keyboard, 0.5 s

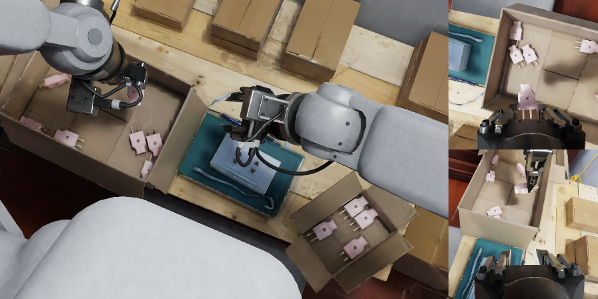R 5 1080 278, -47 85 25, 20 -18 96, 42. L -160 1113 339, 13 99 8, -98 12 18, 28. Camera 1256, 0 98 19, 100 0 0

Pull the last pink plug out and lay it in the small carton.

R> w1 z2 L> d57 r1 s21 k13 q41 l6 x28
